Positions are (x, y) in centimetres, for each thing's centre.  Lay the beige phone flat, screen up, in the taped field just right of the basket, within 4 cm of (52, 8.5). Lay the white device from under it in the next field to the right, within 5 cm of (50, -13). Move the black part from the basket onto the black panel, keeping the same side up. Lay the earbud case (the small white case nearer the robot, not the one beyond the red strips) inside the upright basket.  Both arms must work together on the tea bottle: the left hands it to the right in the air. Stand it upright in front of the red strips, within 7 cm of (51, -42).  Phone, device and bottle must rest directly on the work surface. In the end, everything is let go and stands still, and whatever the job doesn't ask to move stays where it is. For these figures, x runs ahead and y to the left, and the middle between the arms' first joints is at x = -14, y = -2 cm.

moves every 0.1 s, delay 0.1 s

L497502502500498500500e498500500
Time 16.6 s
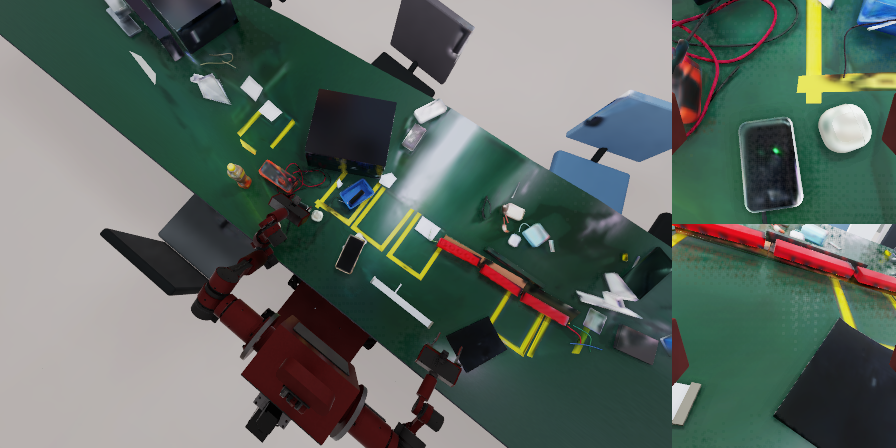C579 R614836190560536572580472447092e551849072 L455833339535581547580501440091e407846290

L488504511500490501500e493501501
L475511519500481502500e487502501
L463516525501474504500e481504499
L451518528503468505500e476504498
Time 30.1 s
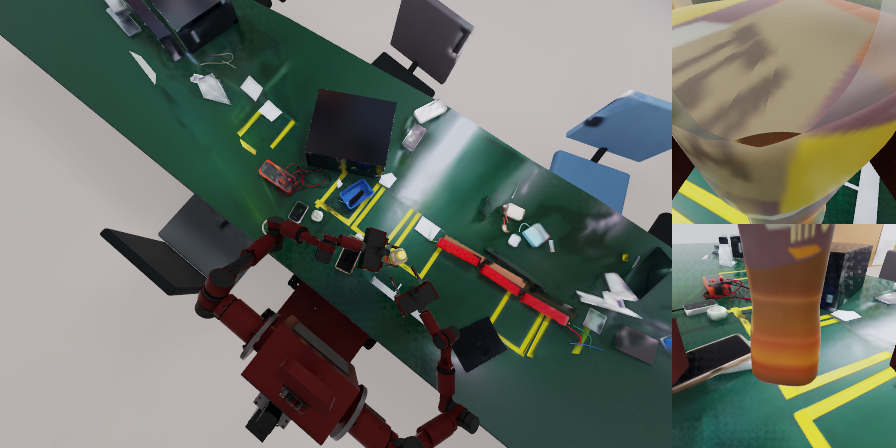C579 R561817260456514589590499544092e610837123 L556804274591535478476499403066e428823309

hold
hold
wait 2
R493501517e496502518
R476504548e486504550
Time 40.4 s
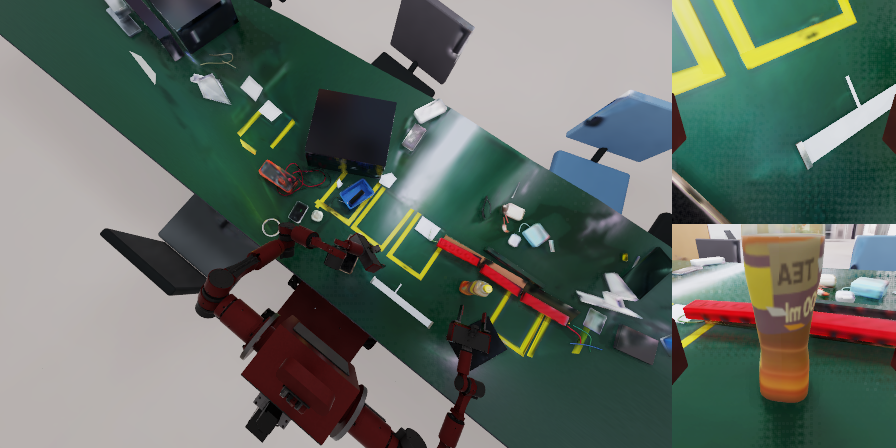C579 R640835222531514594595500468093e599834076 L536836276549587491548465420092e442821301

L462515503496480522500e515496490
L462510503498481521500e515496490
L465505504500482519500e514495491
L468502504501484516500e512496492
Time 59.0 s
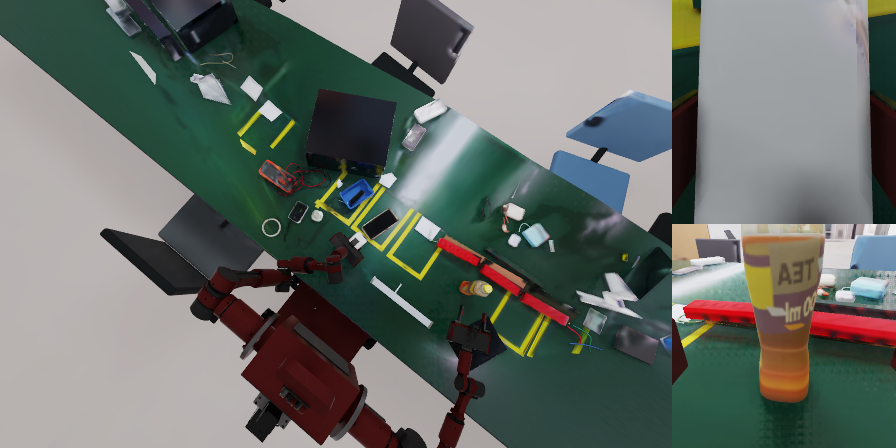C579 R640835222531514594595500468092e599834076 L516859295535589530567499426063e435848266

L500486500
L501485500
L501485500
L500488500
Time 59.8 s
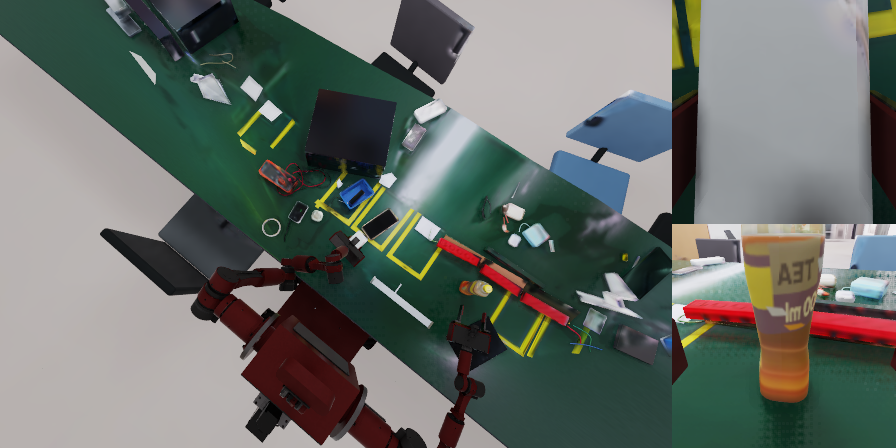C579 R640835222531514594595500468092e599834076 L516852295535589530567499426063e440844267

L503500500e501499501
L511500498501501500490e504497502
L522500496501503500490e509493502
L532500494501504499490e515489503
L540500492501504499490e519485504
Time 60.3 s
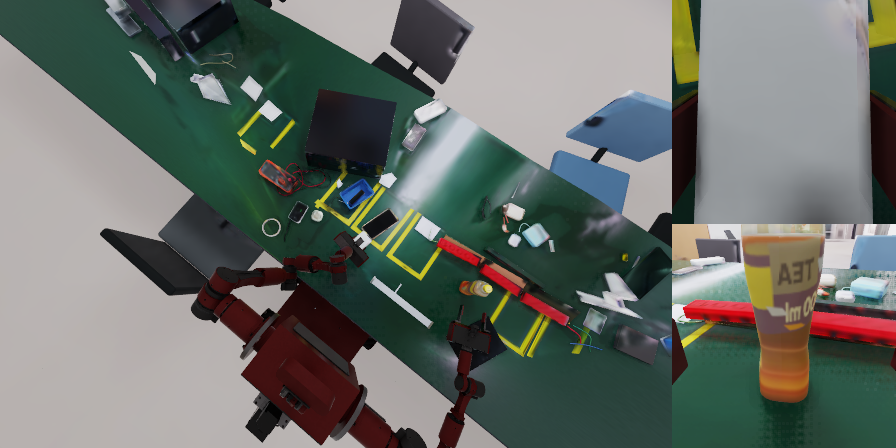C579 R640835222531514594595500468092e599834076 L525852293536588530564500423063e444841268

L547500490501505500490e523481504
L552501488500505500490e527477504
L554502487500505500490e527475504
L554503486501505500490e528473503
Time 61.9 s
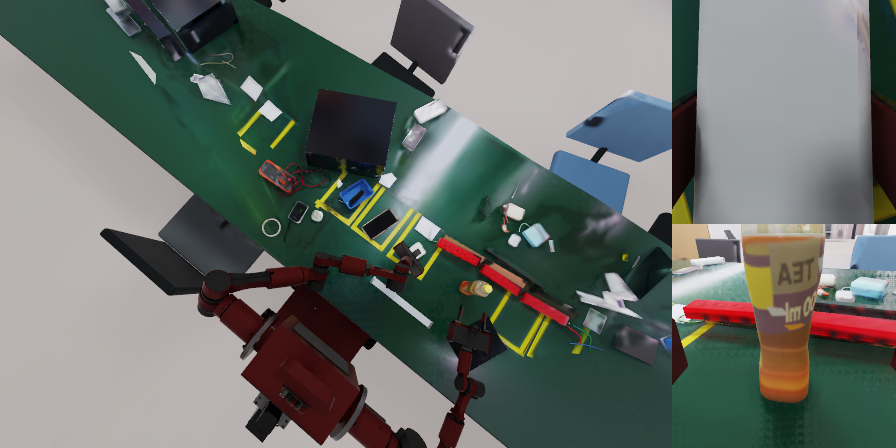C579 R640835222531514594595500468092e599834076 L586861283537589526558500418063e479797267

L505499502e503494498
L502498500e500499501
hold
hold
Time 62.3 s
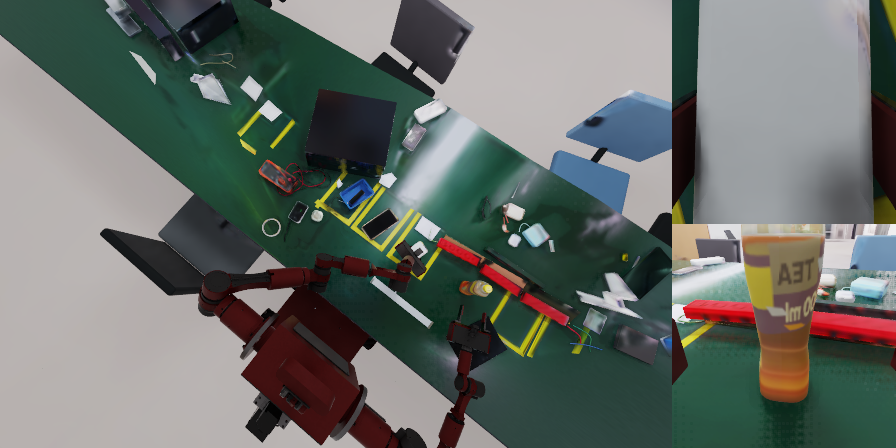C579 R640835222531514594595500468092e599834076 L587860283537589526558500419063e481794266

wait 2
L500502500
L500504500
L500504500
L500504500e498510492
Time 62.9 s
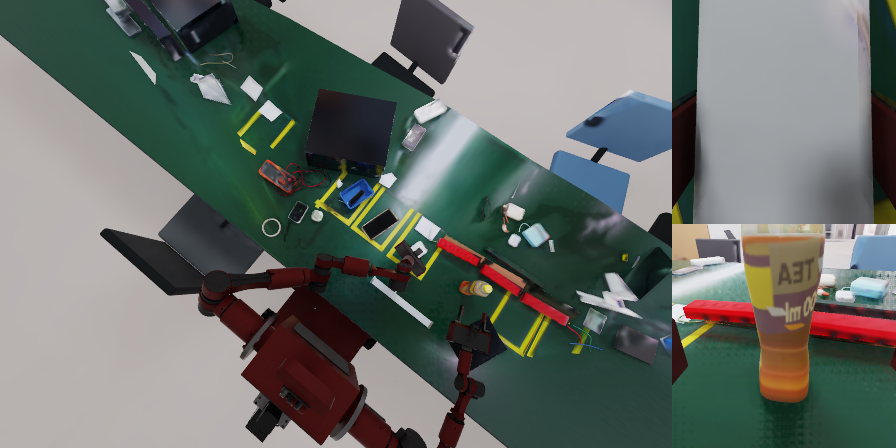C579 R640835222531514594595500468092e599834076 L587862284537589527558500419063e481795265

L500504500499499499490e498510491
L500504498
L500503500
L500502500
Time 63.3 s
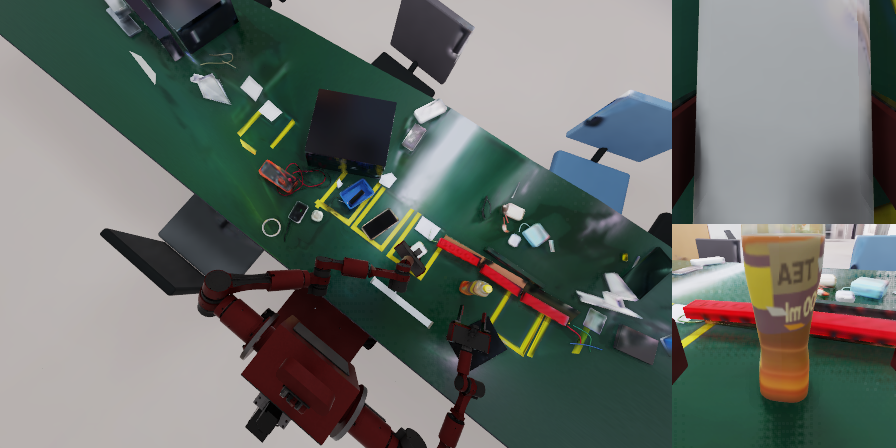C579 R640835222531514594595500468092e599834076 L587863283538589526558499419063e481797263

L500502500
L500503500
L500503500
L500502500e500504494
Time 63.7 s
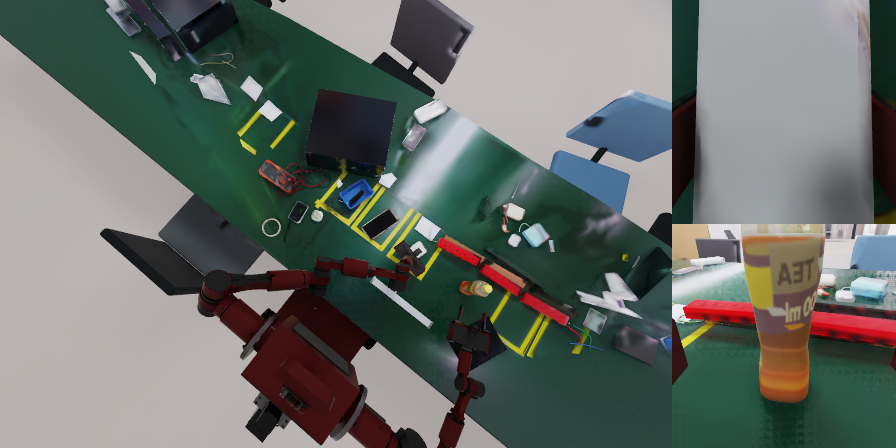C579 R640835222531514594595500468092e599834076 L587864284538589526559499419063e481798263

L500502500e500504494
L500503499
L500503499
L500502499
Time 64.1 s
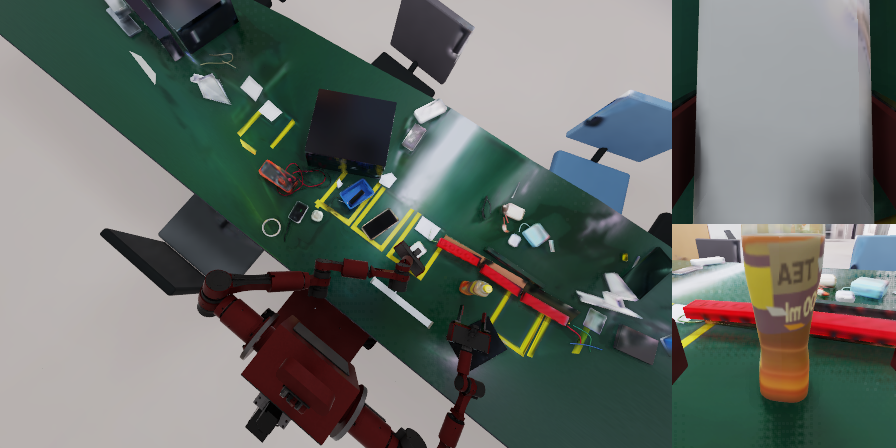C579 R640835222531514594595500468092e599834076 L587865284538589526559499419063e481798261

L500502500
hold
hold
hold
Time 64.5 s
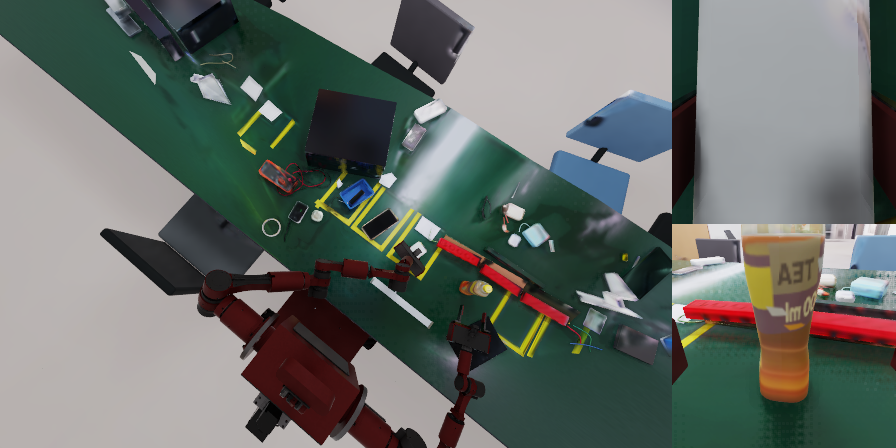C579 R640835222531514594595500468092e599834076 L587865283538589526559499419063e481798261

hold
L500500500500500500530
L500500500500500500530
L500500500500500500520
hold
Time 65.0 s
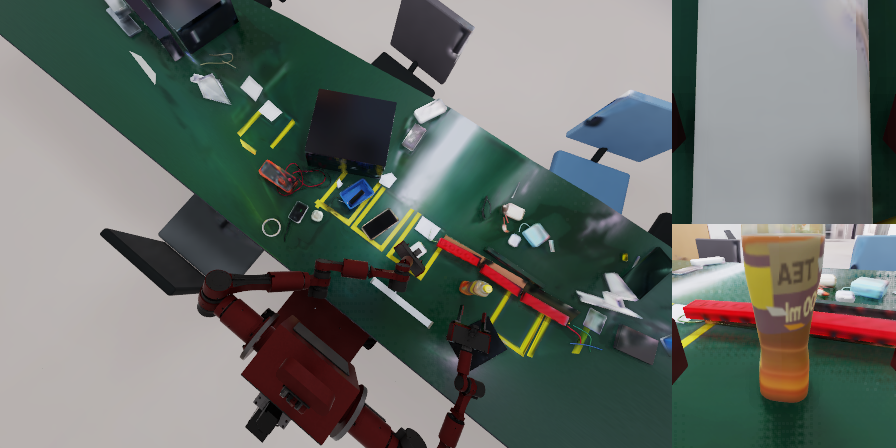C579 R640835222531514594595500468092e599834076 L587865283538589526559499419092e481798261

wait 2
L500494500
L500488500
L500485500
L500486500
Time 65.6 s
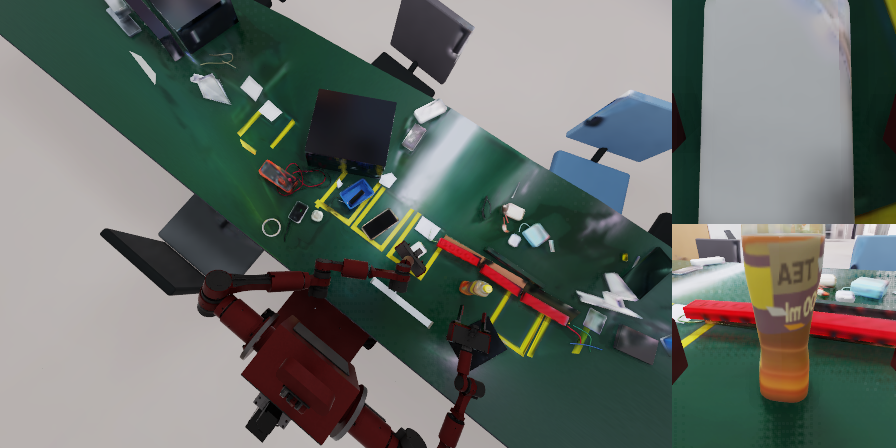C579 R640835222531514594595500468092e599834076 L588861283539588526558498419092e481798262

L500491500
L500490500
L500488500
L500486500
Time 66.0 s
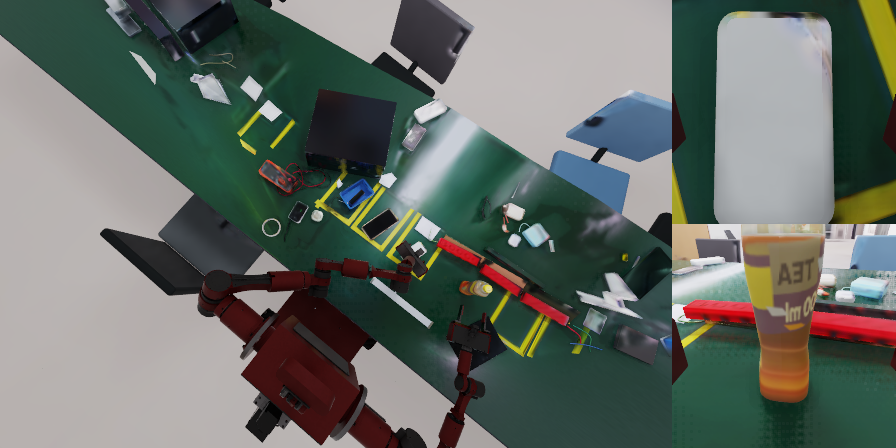C579 R640835222531514594595500468092e599834076 L588856283539588526558498419092e481797262

L500486501
L500491501
L500496500
hold
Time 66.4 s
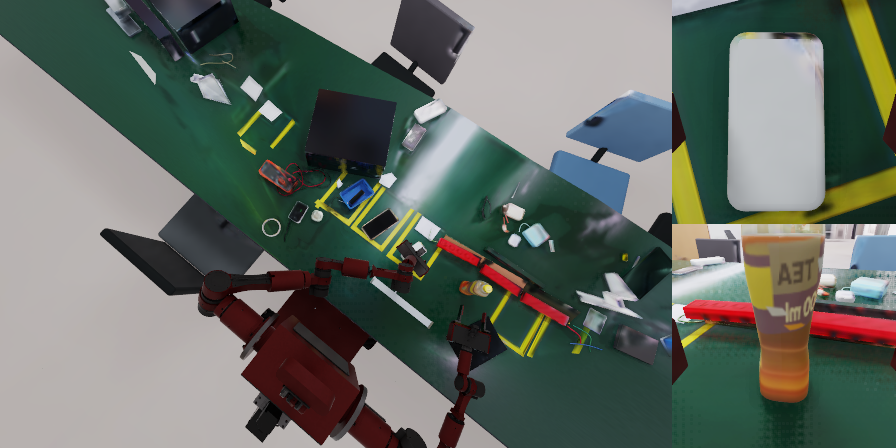C579 R640835222531514594595500468092e599834076 L588852283539588526558498419092e481796263

hold
hold
L498500506e499501502
L490499521500499502500e497503508
L478499542500498505500e494504515
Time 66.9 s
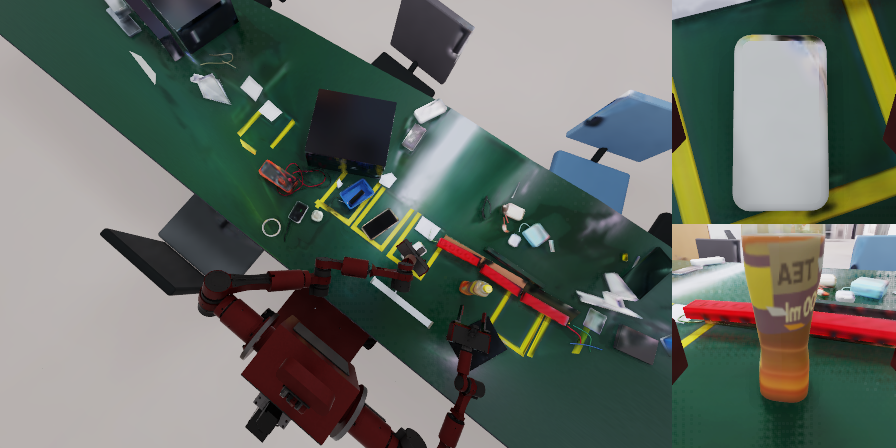C579 R640835222531514594595500468092e599834076 L586852286538589526559499419092e480796265

L467497560499497506500e490506522
L456496573497495507500e486507527
L445495582496494507500e484507529
L436493584496494507500e482508530
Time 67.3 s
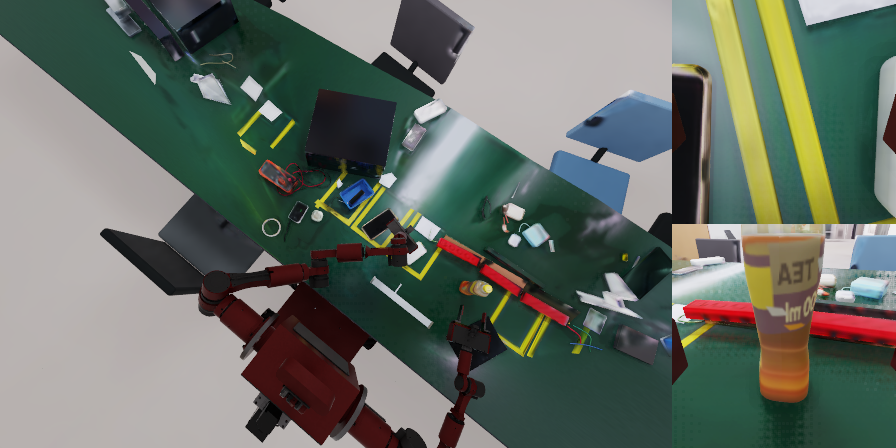C579 R640835222531514594595500468092e599834076 L568851315527593525562502422092e475799275

L428493581495494506500e481507530
L426494573494494505500e481505527
L428496562493493504500e483503524
L436496548494494503500e485501520
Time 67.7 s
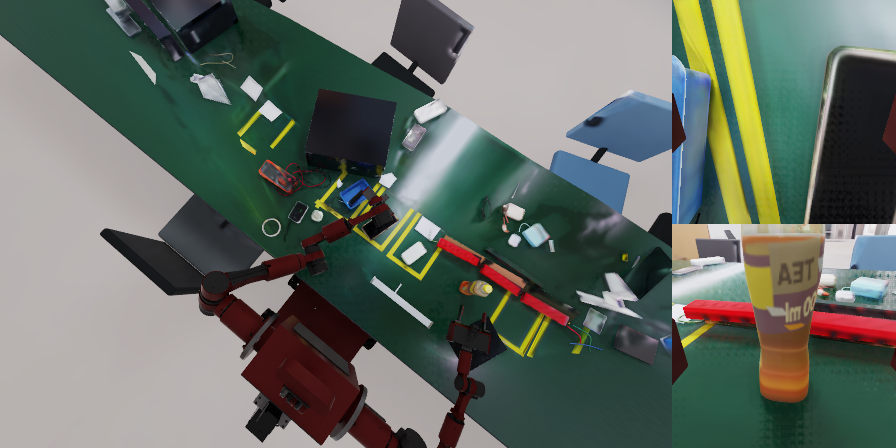C579 R640835222531514594595500468092e599834076 L538848346518597518568502427092e468801285

L450497534495496502500e489501515
L470498519497498501500e493500509
L489498507e497500504
L498500501
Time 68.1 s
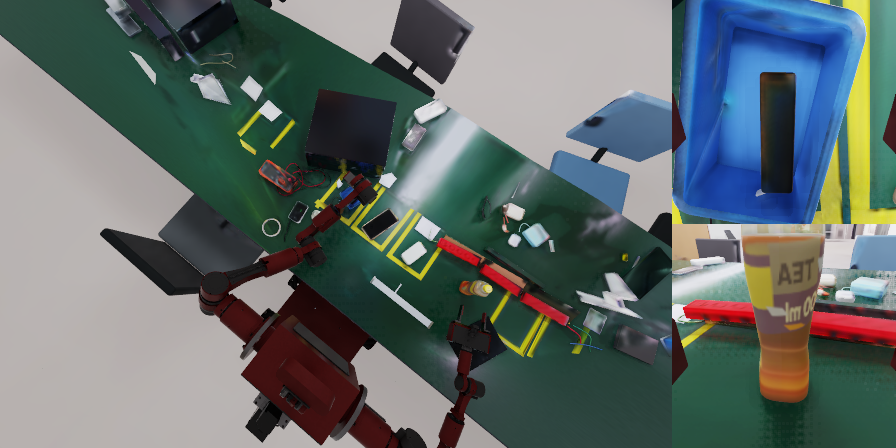C579 R640835222531514594595500468092e599834076 L524847356515598515571500429092e465802290

hold
hold
hold
L498501502500500500460
L496503503499501500460
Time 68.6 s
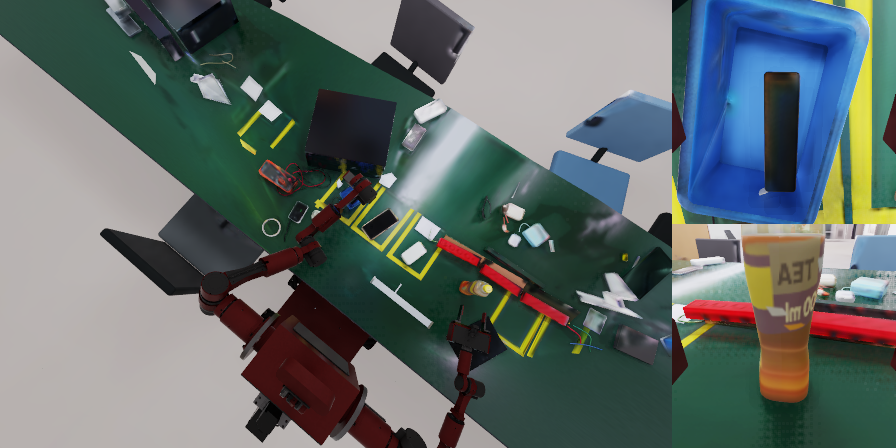C579 R640835222531514594595500468092e599834076 L524847356515598515571500429069e464802290

L498504502500501500470
L499505501500501500483
L500505500500501500493
L500505500
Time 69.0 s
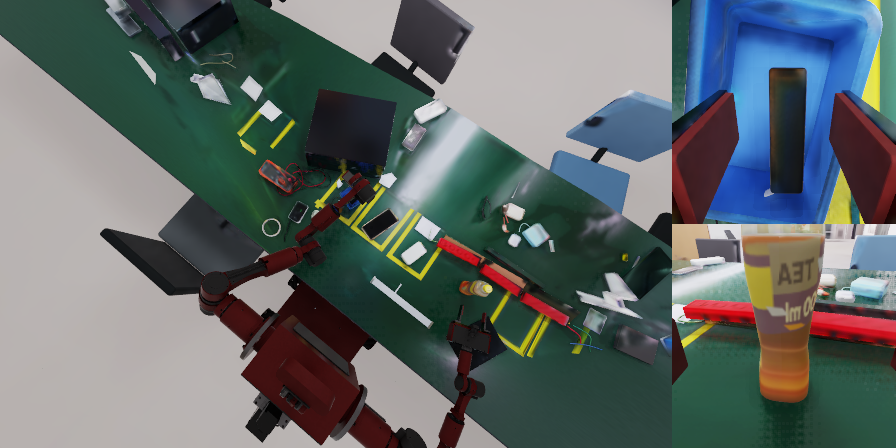C579 R640835222531514594595500468092e599834076 L523849356515598514570499428041e464803291

L500506500
L500506499
L500507500
L500509500
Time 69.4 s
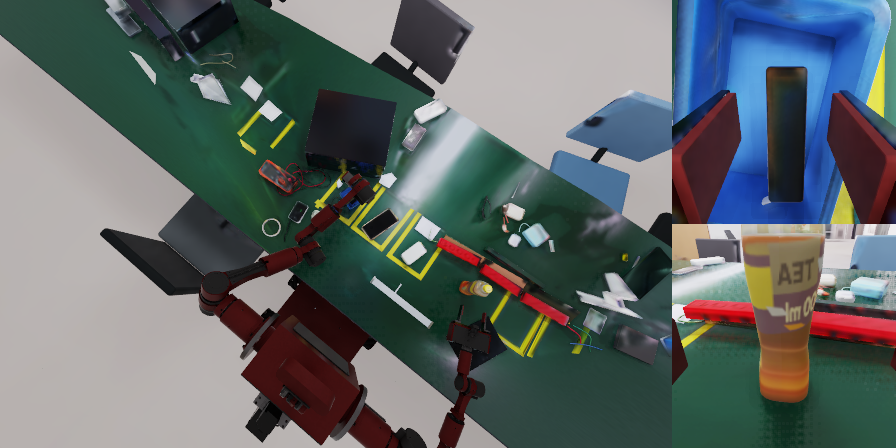C579 R640835222531514594595500468092e599834076 L523851356515598514570499428040e463804290

L500509500
L500509500
L500508500
L500507500
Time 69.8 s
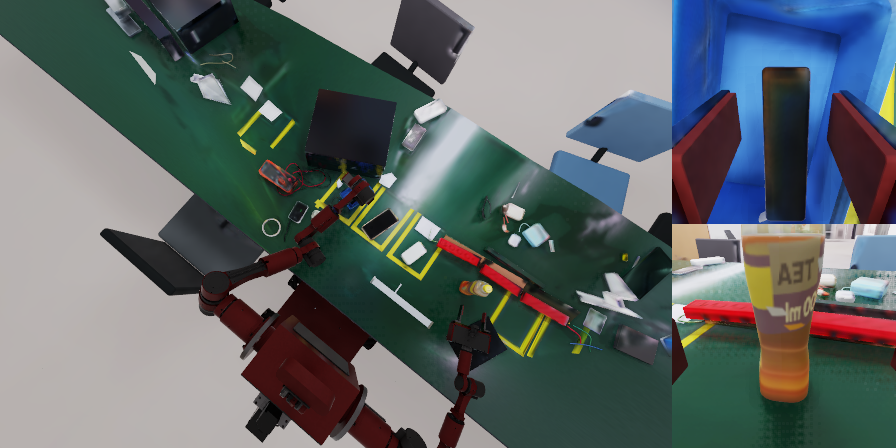C579 R640835222531514594595500468092e599834076 L523855356515598514569499428040e463805290

L500505500
L499504500
L499505500
L500505500
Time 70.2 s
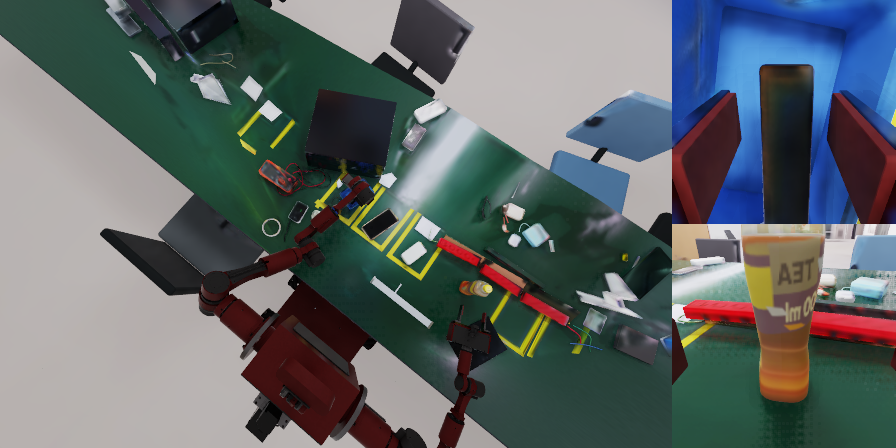C579 R640835222531514594595500468092e599834076 L523857356515598514569499428040e462806290

L500504500
L500504500
L500504500
L500503500
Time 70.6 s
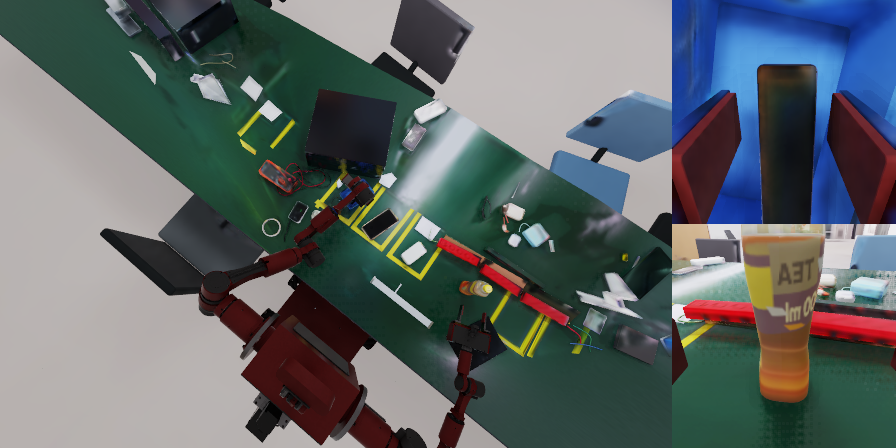C579 R640835222531514594595500468092e599834076 L523859356515598514569499428040e462807289

L500502500
L500502500
L500503500
L500503500
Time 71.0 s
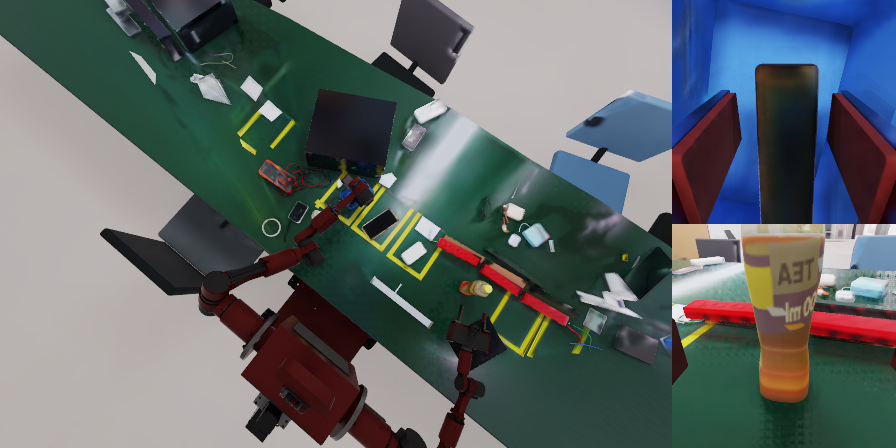C579 R640835222531514594595500468092e599834076 L523860356515598514569499428040e462807289

L500503500
L500503500
L500502500
L500502500
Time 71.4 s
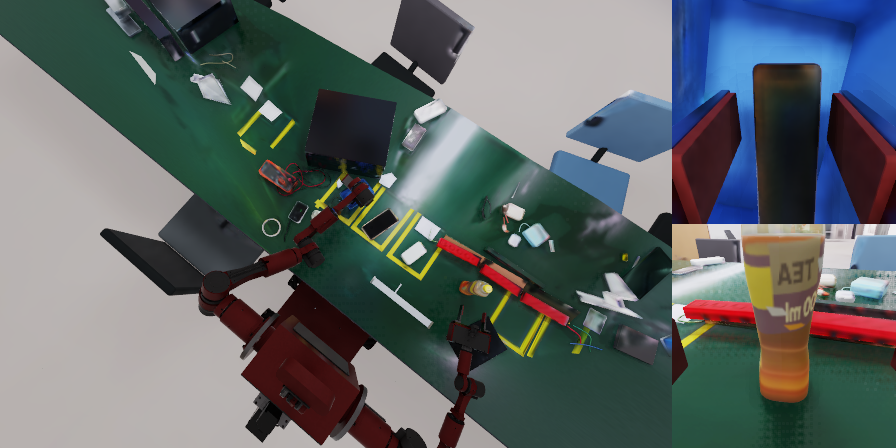C579 R640835222531514594595500468092e599834076 L523861356515598514569499428040e462808289

L500503500
L499503500
hold
hold
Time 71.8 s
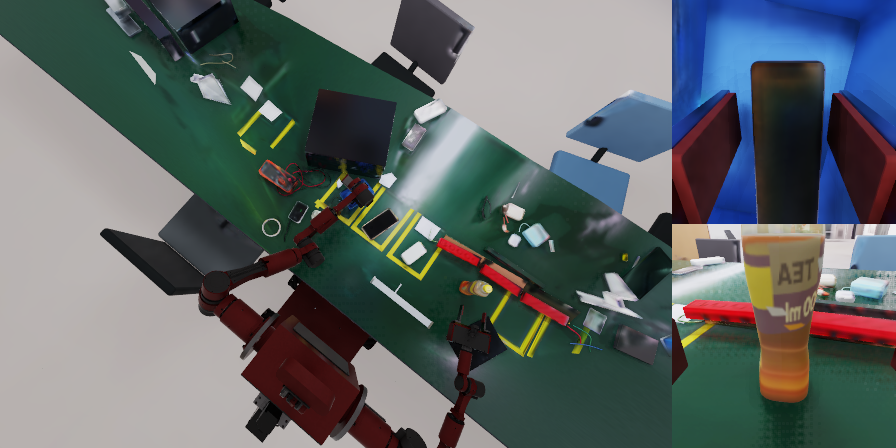C579 R640835222531514594595500468092e599834076 L523862356515598514569499428040e462808289

hold
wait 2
L500500500500499500460
L501500500500500500460
L500500500500500500477
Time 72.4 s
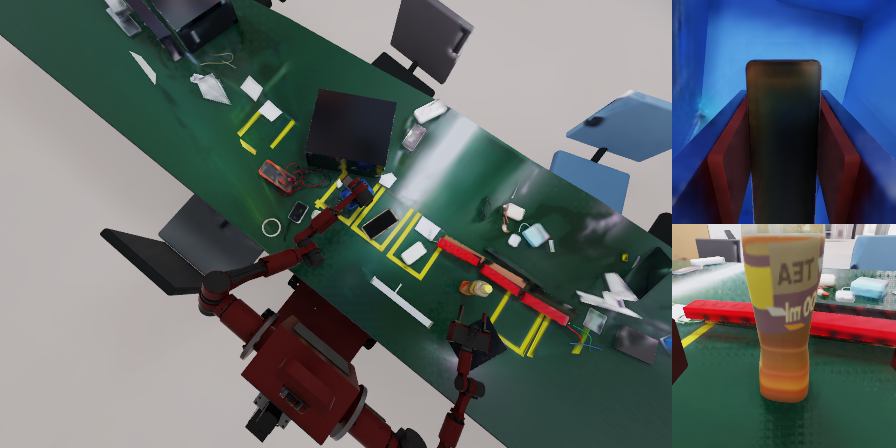C579 R640835222531514594595500468092e599834076 L523862356515598514570499428023e462808289

L500500500500500500477
L500500500500500500477
L500494500
L500488500
L501486500
L500486500
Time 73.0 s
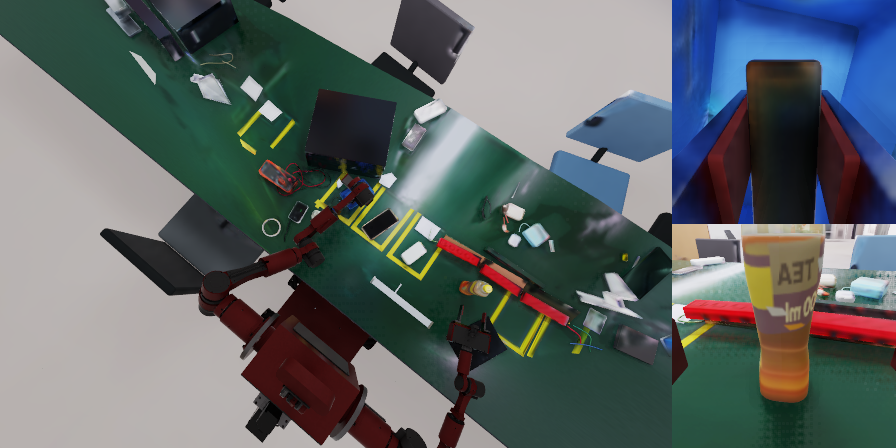C579 R640835222531514594595500468092e599834076 L523858357515598514570500429023e462807290

L500485500
L500485500
L501486500
L501486500
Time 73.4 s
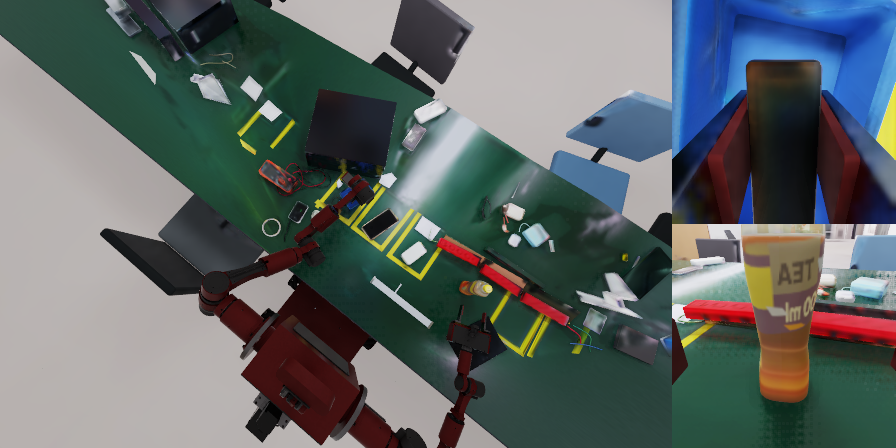C579 R640835222531514594595500468092e599834076 L523852357515598514570500429023e463804290

L500485500
L500485500
L500485500
L501485500
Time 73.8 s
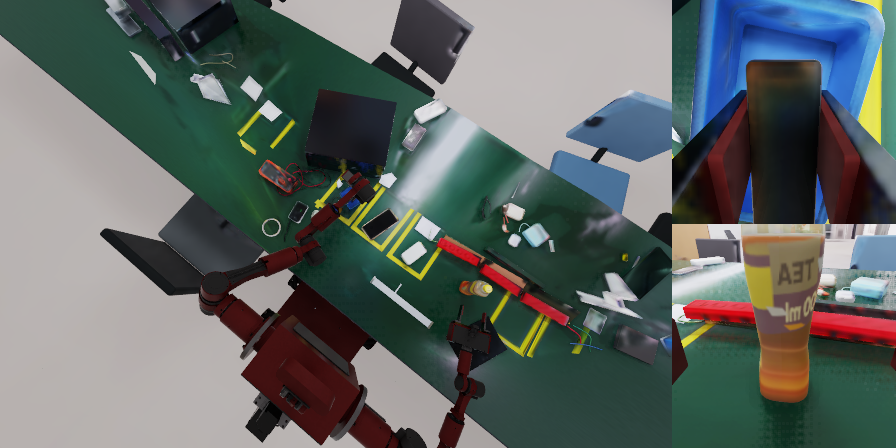C579 R640835222531514594595500468092e599834076 L523846357515598515570500429024e464802291

L501491500
L500498500
hold
hold
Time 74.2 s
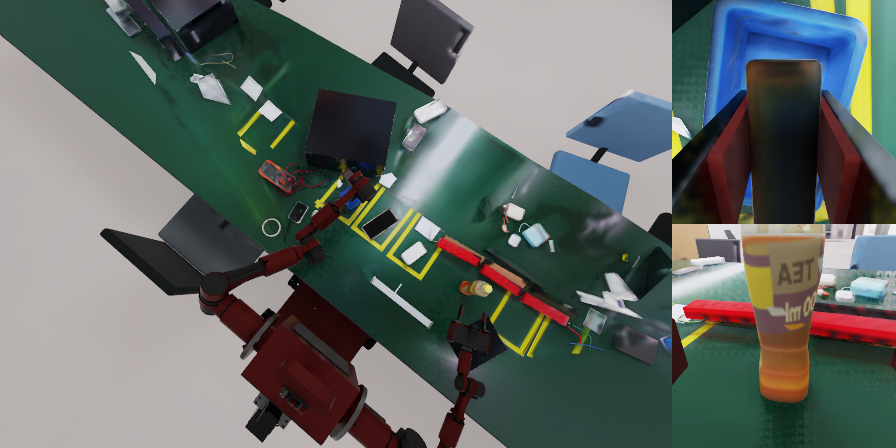C579 R640835222531514594595500468092e598835077 L523844357515598515570500429024e464800291

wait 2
R496501503499499500500e498503502
R483505510498497499500e493510510
R465510521497495499500e486520519
R450513530496493500500e478528529
R438513535495492499500e470533538
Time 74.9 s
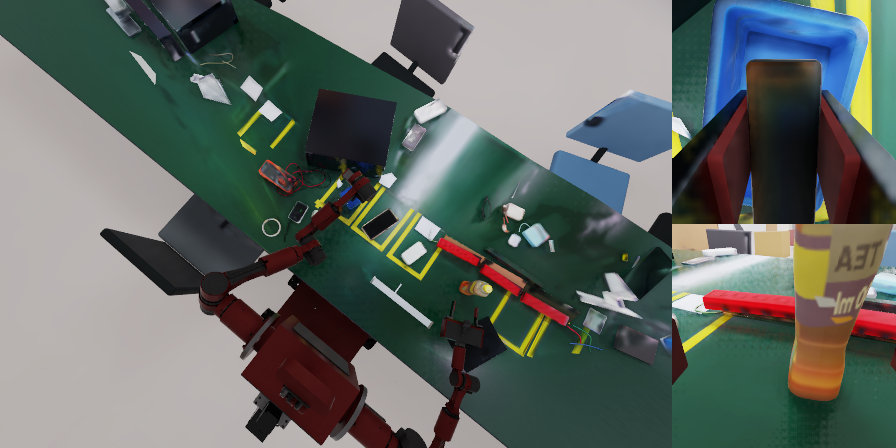C579 R627839230525518595597498475092e593842084 L523844357515598515570500429024e464801291

R431511538494492498500e462535545
R427506538494493498500e455534551
R428500535494494498500e447531555
R431494531493495499500e441526558
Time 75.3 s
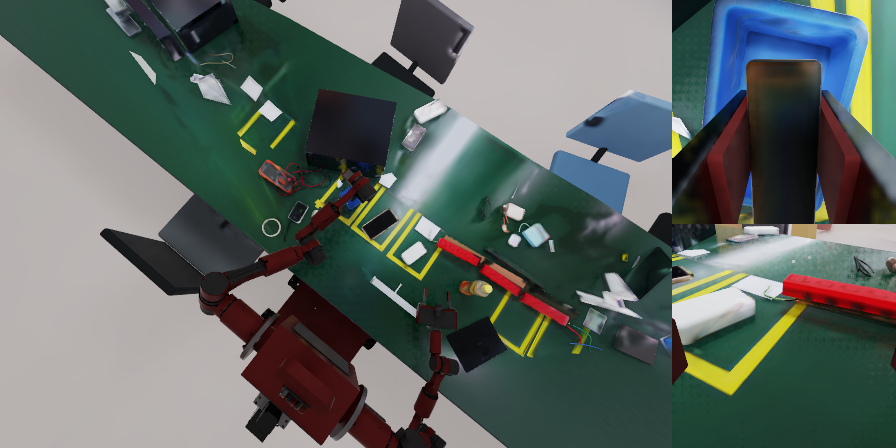C579 R598842245515527595599492486092e575855104 L523844357515598515570500428024e464801291

R437490526493497500500e437519559
R444487520493499501500e434511557
R450485514493501503500e434503554
R456484508493502504500e437496549
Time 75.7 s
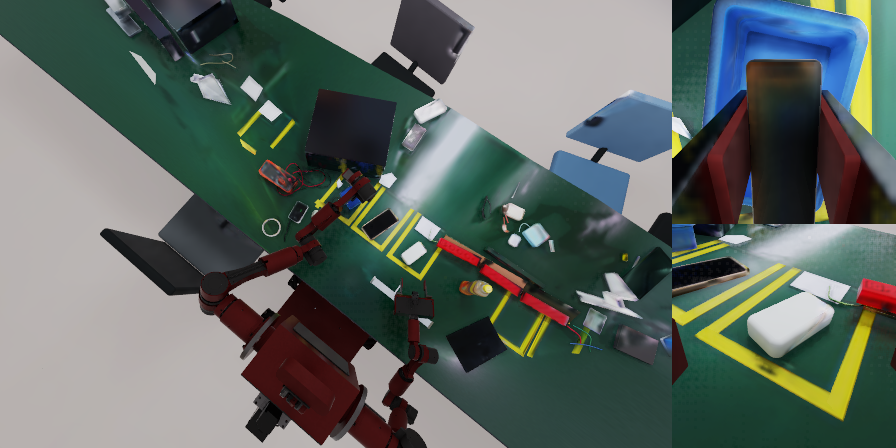C579 R574838253513538592599492489092e549860127 L523844357515598515570500428024e464801291

R463485503493502505500e442491544
R469487499493502505500e449487537
R475489497494502505500e459487529
R482491497496501505500e470489520
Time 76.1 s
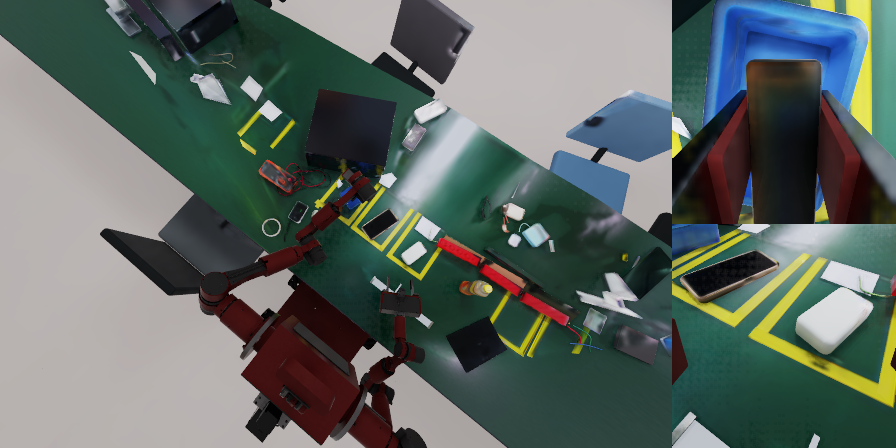C579 R560833253513548587599497487092e529857142 L523844357515598515570500428024e464801291

R490495498498501503500e482493511
R496498499e492497504
hold
hold
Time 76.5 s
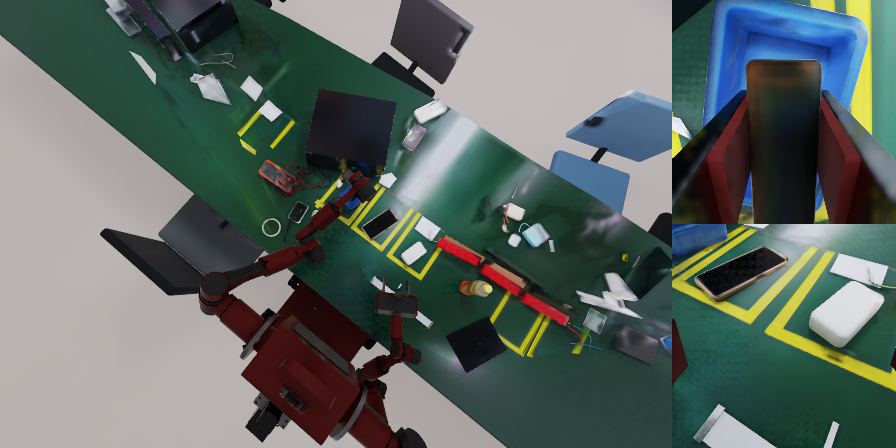C579 R558831253512550586599499486092e523855146 L523844357515598515570500428024e464800291

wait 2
L502499499e501498500
L507497495500499500490e502497500
L514495489500498499490e503496499
L520494484499497499490e504496497
L525492478499496499490e506494497
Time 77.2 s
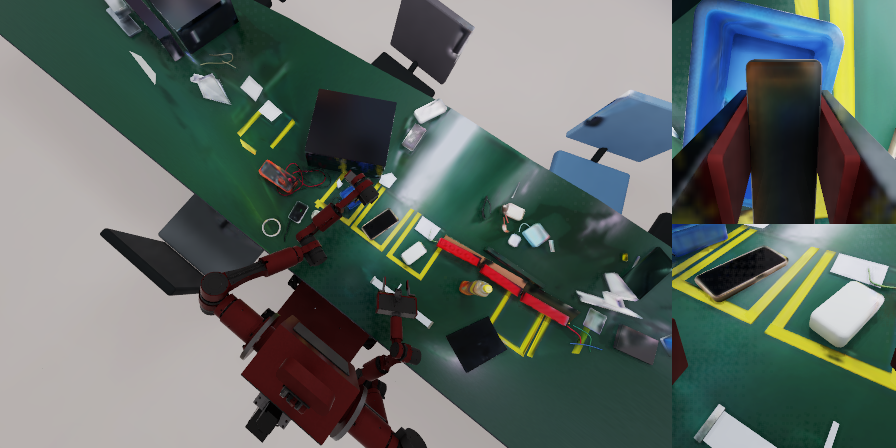C579 R558831253512550586599499486092e523855146 L528843353515598514572499431024e466799291

L529490473499496498490e507494495
L531490468499496498490e508494493
L532491463499495499490e509492492
L533491458499494499490e510491492
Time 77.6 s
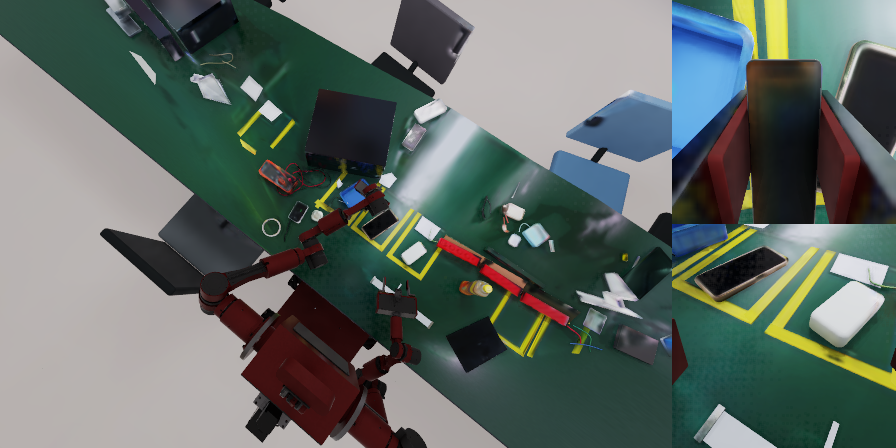C579 R558831253512550586599499486092e523855146 L540839339516598514577496437024e469796288

L532492454499493499490e510491491
L529494452499492499490e511490490
L527495450499492500490e511489489
L523497449498492501490e512487489
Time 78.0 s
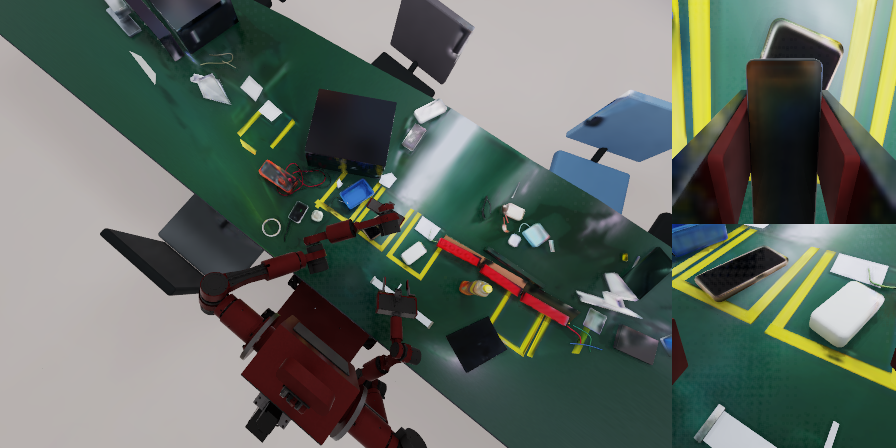C579 R558831253512550586599499486092e523855146 L553836319515598514585494447024e473792284

L520498450499491501490e511487488
L516499451500490501490e511488488
L512501453500490502490e510489488
L508503456500490502490e510488487
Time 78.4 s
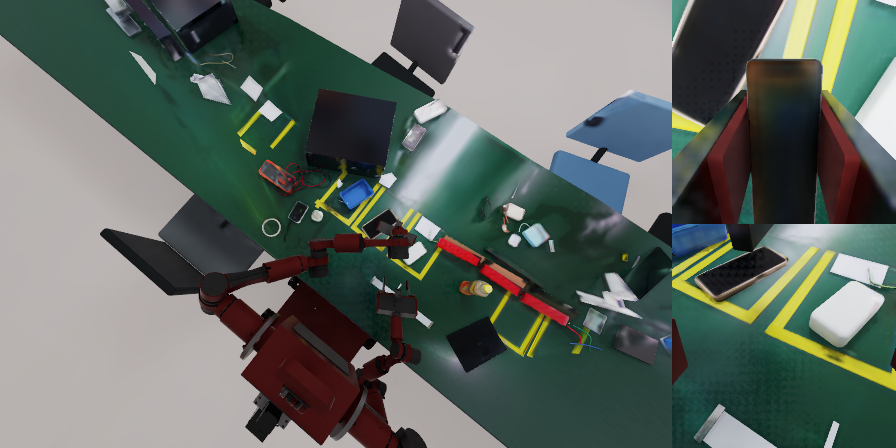C579 R558831253512550586599499486092e523855146 L559836298511598515592496461024e478787280

L506503460501490502490e509490488
L503504464502491502490e508491488
L502503468502491501490e507492489
L500504473501492501490e506493490
